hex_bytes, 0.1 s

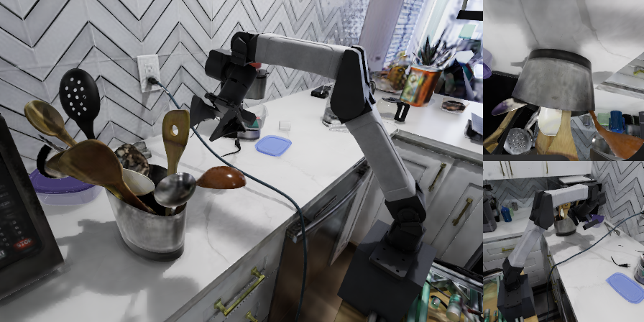R -75 242 523, -44 71 -55, 85 13 -50, 64. Camera 474, 3 52 86, 100 -6 0

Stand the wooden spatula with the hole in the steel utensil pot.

done
